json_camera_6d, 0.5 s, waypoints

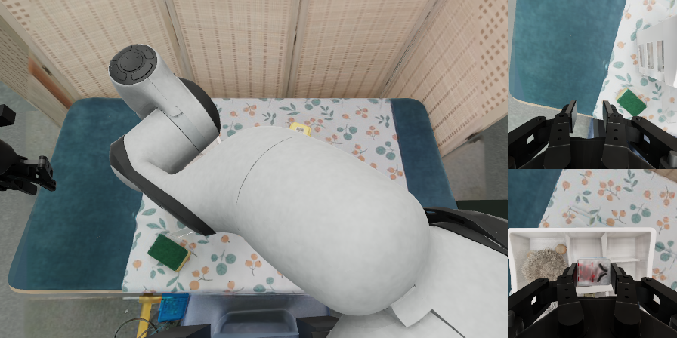R -185 -82 696, -5 20 98, 92 -36 12, 38. L -446 35 562, 2 44 90, 97 -21 9, 32. Camera 872, -1 -43 -90
{"right": {"position": [-0.185, -0.082, 0.696], "rotation": [-0.379, -0.911, 0.163, 0.924, -0.362, 0.123], "gripper": 0.038}, "left": {"position": [-0.446, 0.035, 0.562], "rotation": [-0.228, -0.874, 0.428, 0.974, -0.212, 0.086], "gripper": 0.032}}

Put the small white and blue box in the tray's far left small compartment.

{"right": {"position": [-0.197, -0.103, 0.708], "rotation": [-0.388, -0.902, 0.190, 0.919, -0.363, 0.153], "gripper": 0.000}, "left": {"position": [-0.446, 0.035, 0.562], "rotation": [-0.228, -0.874, 0.429, 0.974, -0.212, 0.086], "gripper": 0.032}}
